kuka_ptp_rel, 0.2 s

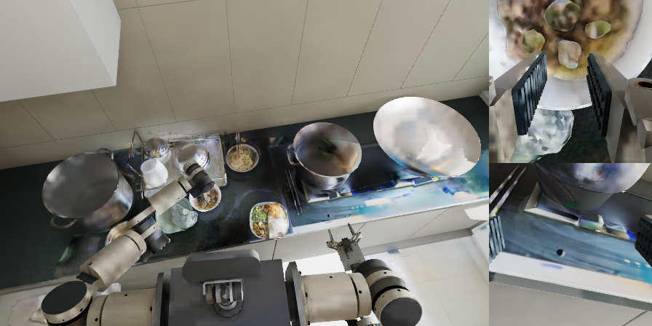R joints 47 -94 79 118 -54 -9 -152, 294 -445 125, 94 2 -34, 12 -95 28, 76. L joints -147 -119 144 -38 -30 92 -24, 486 126 90, 4 1 -100, -52 -86 -3, 26. Camera -105 -50 1325, 53 -2 -85, -8 -100 -2

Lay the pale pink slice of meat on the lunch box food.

L: PTP_REL {A1 -0.15, A2 -0.13, A3 -0.07, A4 0.40, A5 -0.06, A6 -0.19, A7 0.15}
L: GRIP(26.4)
